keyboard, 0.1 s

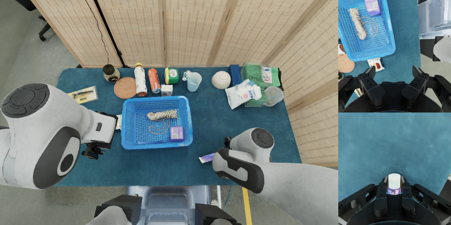R 289 820 98, 0 100 -1, 27 -1 -96, 27. L -233 549 113, -1 100 1, -14 1 -99, 85. Camera 858, -1 93 36, 100 1 0

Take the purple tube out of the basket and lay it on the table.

R> f3 x27
